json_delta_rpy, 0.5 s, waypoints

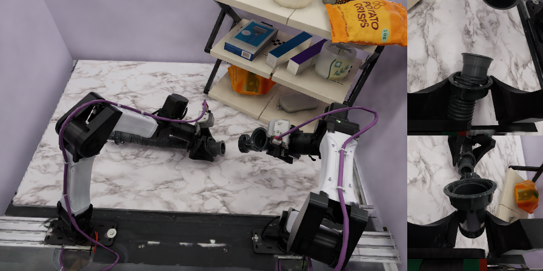R 225 -245 180, 39 77 -51, 88 -15 45, 49. L 285 -75 50, -11 -92 -38, -99 5 16, 67. Camera -261 -67 871, 59 2 -81, 4 -100 0

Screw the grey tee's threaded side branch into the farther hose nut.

{"right": {"position": {"x": -10.0, "y": 7.2, "z": 1.8}, "rotation": {"roll": 2.7, "pitch": 2.4, "yaw": 0.6}, "grip": 0.09}, "left": {"position": {"x": -6.6, "y": -30.0, "z": 32.0}, "rotation": {"roll": 2.2, "pitch": -6.1, "yaw": -14.5}, "grip": 0.30}}
